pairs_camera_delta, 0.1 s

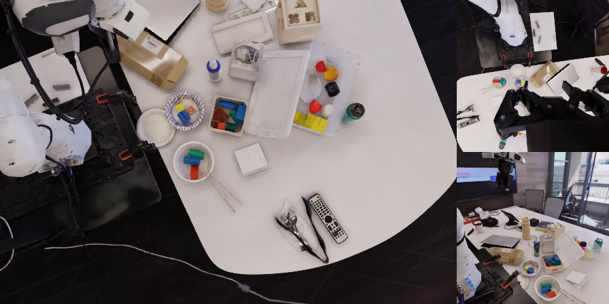R -288 -270 809, -29 5 96, -26 -96 -3, 88. Camera 1342, 0 -6 -100

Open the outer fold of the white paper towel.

position x=+25 y=+22 z=+20 rotation rx=+0.0 ry=+1.3 rz=-0.6
